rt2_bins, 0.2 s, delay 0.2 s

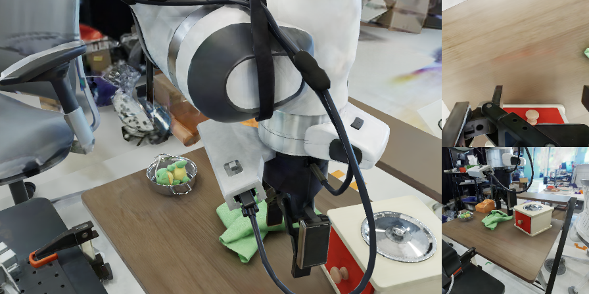R 528 -127 128, 0 0 -100, 33 95 0, 88. Camera 235 -422 546, 46 70 -54, 84 -55 0

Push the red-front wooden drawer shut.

1 128 128 128 128 128 128 0
